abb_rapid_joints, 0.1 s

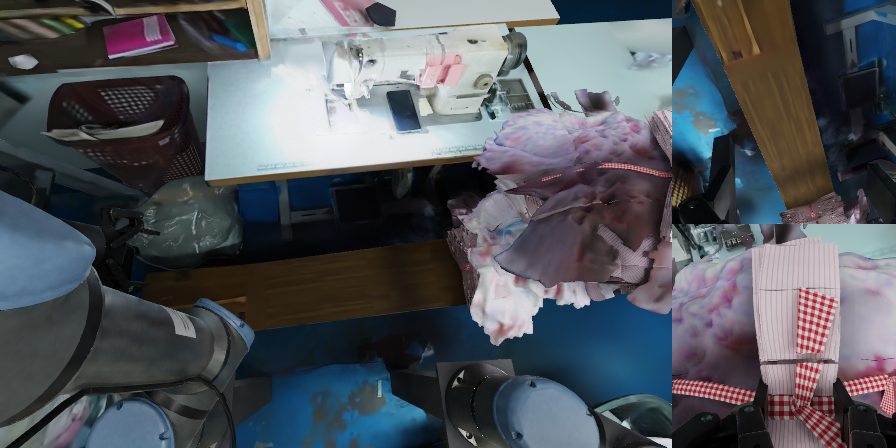R joints -121 -79 -120 -42 99 -16, 382 -629 319, 49 -12 -86, -23 -97 1, 42. L joints -32 -92 -121 -250 -73 161, 281 337 201, 15 -34 -93, 96 -16 21, 87. Camera 95 22 792, 38 -4 -92, -4 -100 3
T_ROB_R: MoveAbsJ [-121.3,-78.9,-120.3,-41.7,98.6,-16.3], vmax, fine, tool0;
T_ROB_R: g_MoveTo 41.6;
T_ROB_L: MoveAbsJ [-31.9,-91.7,-121.0,-250.0,-72.6,160.8], vmax, fine, tool0;
T_ROB_L: g_MoveTo 87.2;

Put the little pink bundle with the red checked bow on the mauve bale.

T_ROB_R: MoveAbsJ [-121.3,-79.1,-120.6,-41.3,98.6,-16.3], vmax, fine, tool0;
T_ROB_R: g_MoveTo 1.3;
T_ROB_L: g_MoveTo 87.4;
